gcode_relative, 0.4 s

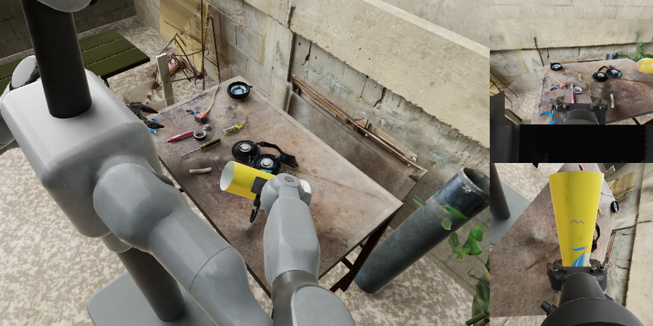R 410 -207 113, 49 36 -79, 72 34 60, 88. L 295 328 134, 78 -23 -58, -28 -96 0, 89. Camera -75 -571 926, 44 50 -75, 75 -66 0

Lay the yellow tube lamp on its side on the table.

T1 G91 G1 X12.8 Y-4.3 Z-3.6 A-21.6 B-4.0 C21.9 S77.8
